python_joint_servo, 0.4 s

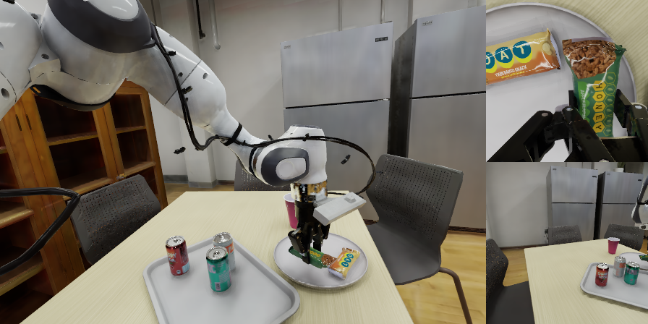R joints 5 47 -38 -103 40 137 -106, 559 -315 67, 0 0 -100, -78 63 0, 39. Camera -16 -340 474, 92 30 -23, 29 -95 -10
arm.servo_j([0.096, 0.829, -0.657, -1.804, 0.697, 2.396, -1.854])
arm.gripper.move(0.039)

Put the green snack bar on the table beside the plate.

arm.servo_j([0.124, 0.850, -0.659, -1.769, 0.707, 2.380, -1.692])
